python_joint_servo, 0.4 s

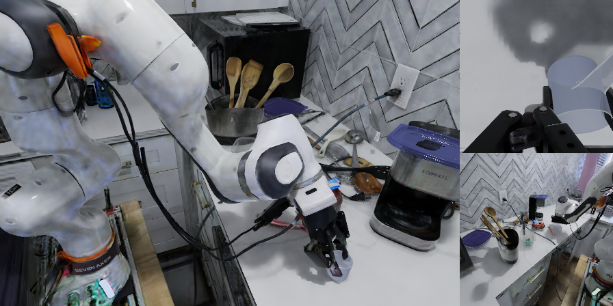R joints -55 2 20 -137 -62 160 88, 477 -347 33, 22 -54 -82, 93 38 0, 44. Camera 107 -559 574, 37 73 -57, 89 -45 -1
arm.servo_j([-0.963, 0.042, 0.354, -2.385, -1.083, 2.789, 1.539])
arm.gripper.move(0.044)

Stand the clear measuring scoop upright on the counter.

arm.servo_j([-0.963, 0.039, 0.354, -2.389, -1.083, 2.789, 1.539])
arm.gripper.move(0.010)
